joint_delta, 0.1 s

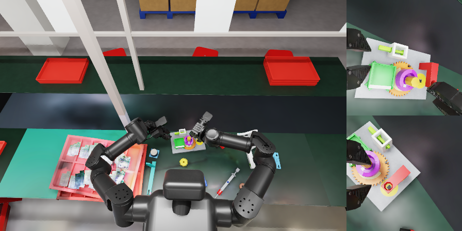R joints -83 -41 94 -111 -158 -21 -75, 480 -95 139, 24 4 -97, -55 -81 -17, 38. L joints -59 47 -59 -107 32 62 -39, 506 87 121, 24 -48 -85, -94 -34 -7, 26. Camera -89 12 1319, 53 3 -85, 3 -100 -2

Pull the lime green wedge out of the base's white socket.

R473423541425549560552501 L396406384638413481390501
